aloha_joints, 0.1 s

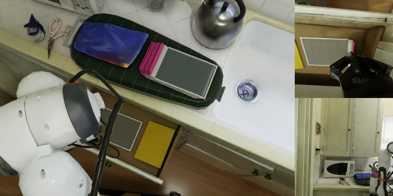R joints 27 40 -1 -143 -2 183 41, 374 188 -142, 0 0 -100, 23 97 0, 4. Camera 171 -82 997, 28 3 -96, 12 -99 0
[0.475, 0.692, -0.013, -2.491, -0.033, 3.197, 0.722, 0.04]

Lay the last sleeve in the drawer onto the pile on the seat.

[0.475, 0.685, -0.013, -2.498, -0.033, 3.195, 0.722, 0.00]
